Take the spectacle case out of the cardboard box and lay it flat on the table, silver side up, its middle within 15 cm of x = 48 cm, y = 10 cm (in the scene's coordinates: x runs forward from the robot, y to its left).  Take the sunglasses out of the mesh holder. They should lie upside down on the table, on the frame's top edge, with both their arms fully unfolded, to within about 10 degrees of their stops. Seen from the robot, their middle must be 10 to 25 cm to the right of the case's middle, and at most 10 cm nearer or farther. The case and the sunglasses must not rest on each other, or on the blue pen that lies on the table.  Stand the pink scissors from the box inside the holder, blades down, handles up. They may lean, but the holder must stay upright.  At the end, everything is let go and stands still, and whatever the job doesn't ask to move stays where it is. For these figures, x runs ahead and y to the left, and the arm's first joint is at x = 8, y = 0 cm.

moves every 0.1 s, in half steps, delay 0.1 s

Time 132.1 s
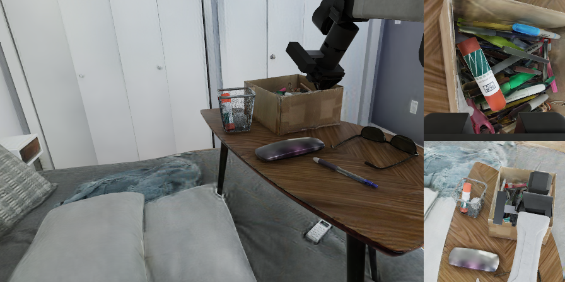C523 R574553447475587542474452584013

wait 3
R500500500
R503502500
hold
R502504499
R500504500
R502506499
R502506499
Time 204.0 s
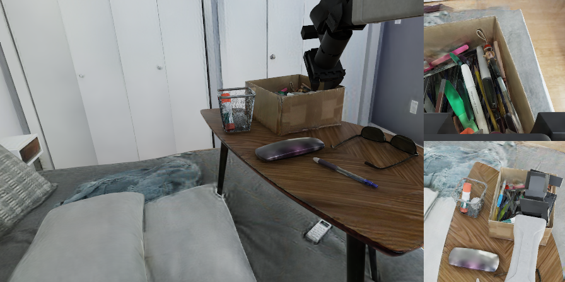C523 R573556449499574568600497504031

R492496509505502506500
R492498509506500505500
R490496510506500505500
R500500500500500500500
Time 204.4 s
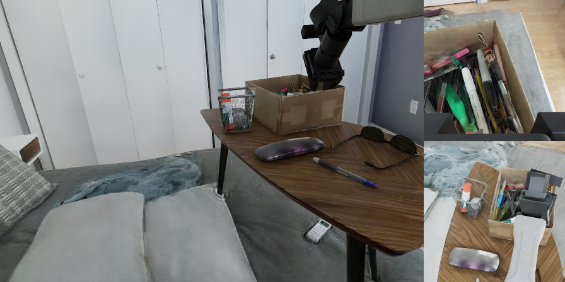C523 R573556450499572569600498503031

R500500500
hold
R498496504
R498496504
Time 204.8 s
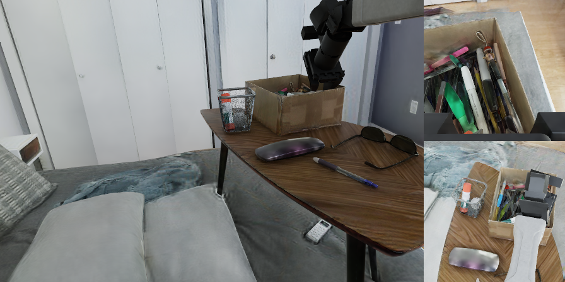C523 R573556450499573569600498503031

R496496505
R494496509504500502500
R493496510505500504500
R493496510505500504500
R491498512506500505500
R492498509505502504500
R490502507504502505500
R494506505
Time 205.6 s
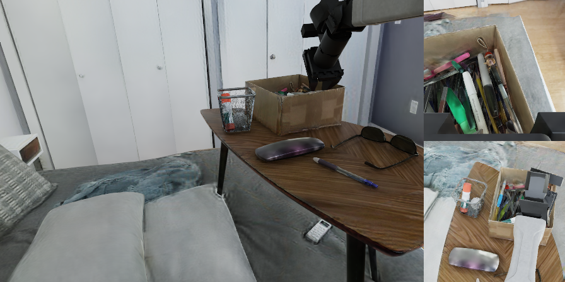C523 R572555452499570571600499503031

R494506505
R492506503
R494506505
R494506505
R494506505
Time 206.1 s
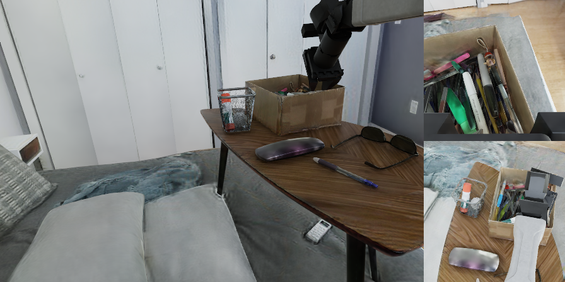C523 R572555452499570571600499503031

R494506502
R494508502
R494508499
R497508500
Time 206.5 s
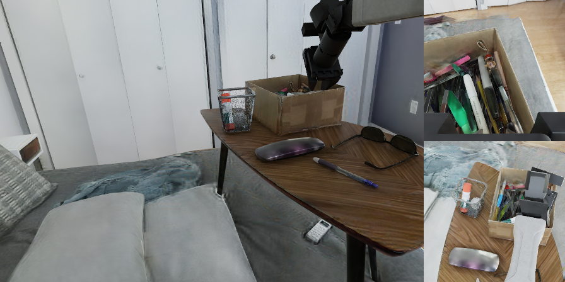C523 R572554452499569572600500502031

R497508500
R497508500
R497508500
R497508500
R500508500
R500508500
R500508500
R500506500
R500506500
R500506500
R500506500
R500506500
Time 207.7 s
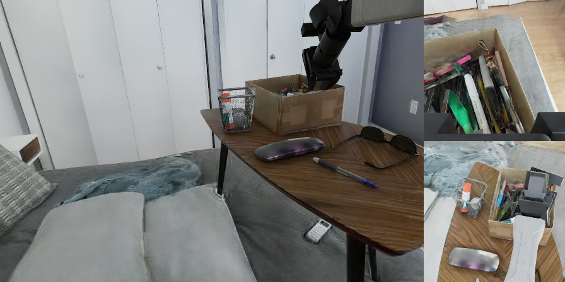C523 R572555452498570572600500502031

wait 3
R500496497
R502492496
R502488493
R503482490
R505480486
R507476482
R510474477498498497500
R515470471495498494500
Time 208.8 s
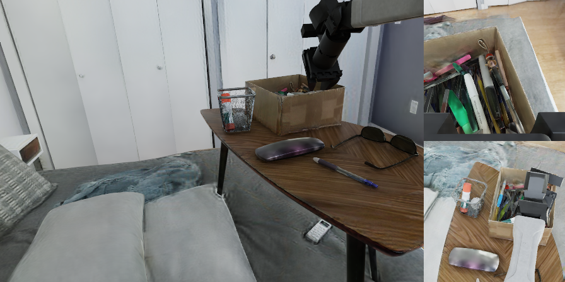C523 R572555452498569572600500502031

R517468470495498494506
R519464466494498492506
R515464471497498492500
R515454476501498494500
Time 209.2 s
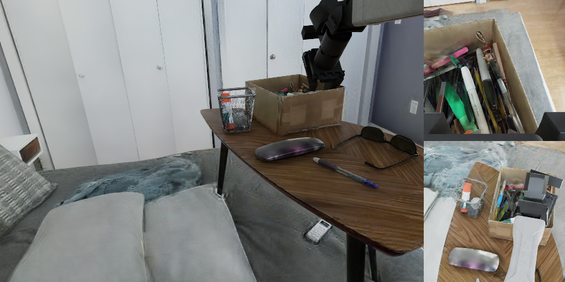C523 R573556449500572569600498502036

R516450475501498494500
R518450474501498494500
R516454478501500494500
R514456482
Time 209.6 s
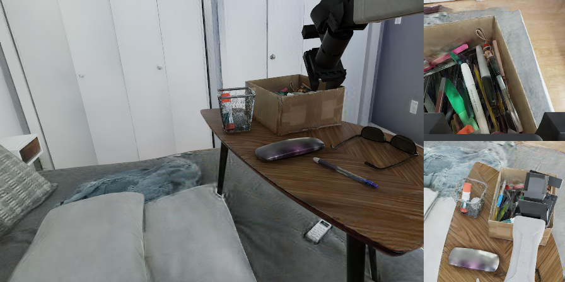C523 R573555448500573568600497503036

R514456485
R514456485
R514456485
R514454485
R512458489
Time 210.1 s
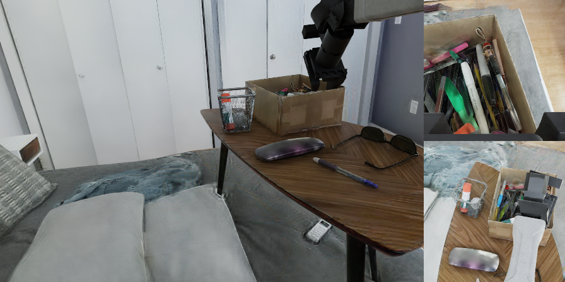C523 R574555447500574567600496503036

R509462496506500498500
R506478501
R504498502
R502512503
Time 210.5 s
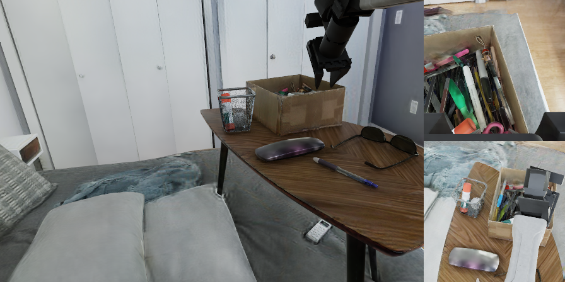C523 R575548445501572569600495503036

R501514504
R498512504
R498512504
R500512503
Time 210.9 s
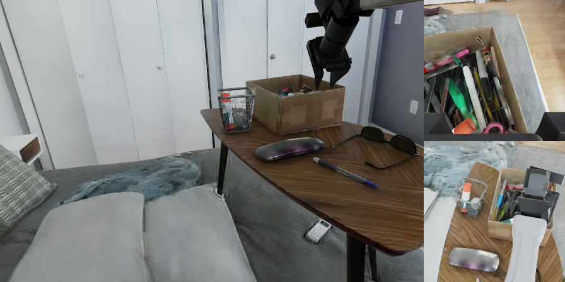C523 R575548446501572569600495504036

R498512501
R498512501
R498512501
R500512500
R500512500
R498512501
R498512501
R498510501
hold
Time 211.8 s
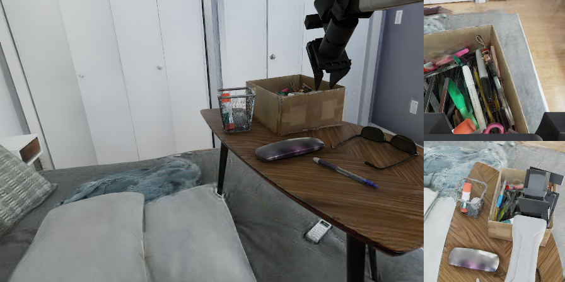C523 R575550446501573569600495504036

R498496501
R498494501
R498494501
R500498503
R500502503
R500506503
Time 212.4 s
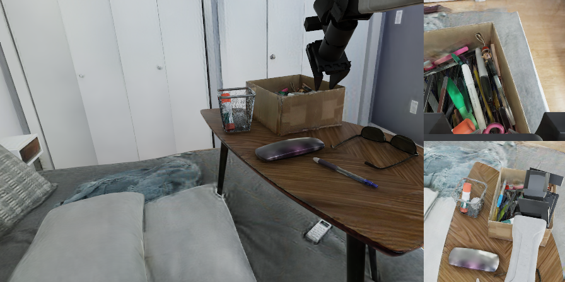C523 R575550446501573568600495504036

R500510503499502498500
R503518500
R504520502
R504516502
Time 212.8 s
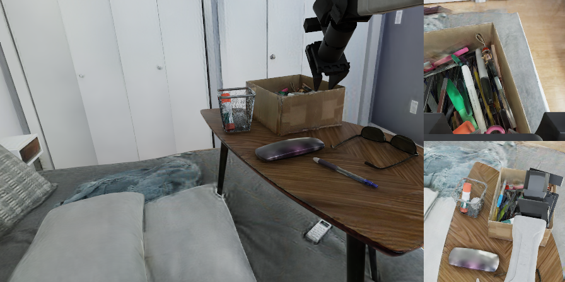C523 R575552446501573569600495504036

R504510502
R505512504
R504516502498504497500
R506522501496504498494
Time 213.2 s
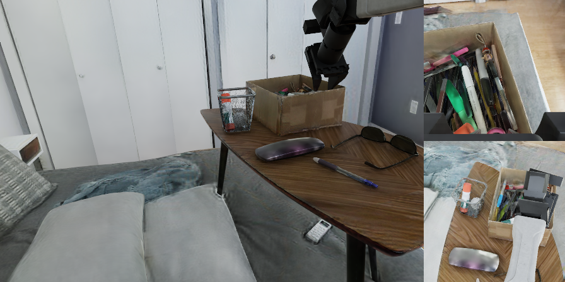C523 R574552447501572569600495504036

R506524501496504498494
R506512501
R504502502
R506500501
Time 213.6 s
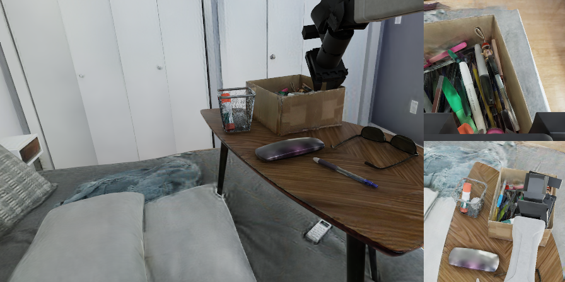C523 R574555447502574568600494504029

R504500502
R504500502
R504500502
R504500499
R504498499
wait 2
R501498502
R498498504501504502500
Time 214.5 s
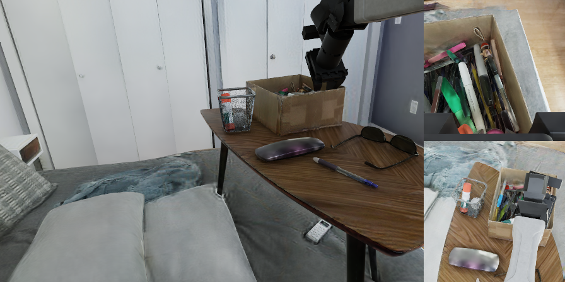C523 R575555447503574568600494503029

R495500506
R491500504502504503500
R489500506
R489498506504502505500
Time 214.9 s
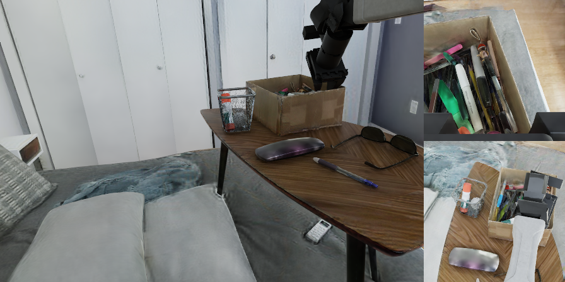C523 R575556448505573568600494500029

R489498506
R491500502
R491500502
R493500500
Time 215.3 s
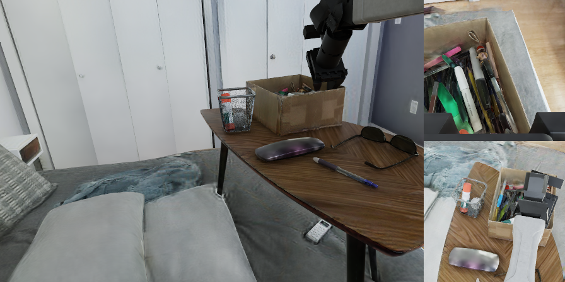C523 R575555449505573568600495498029

R493502500
R494502499
R495504496
R495504496
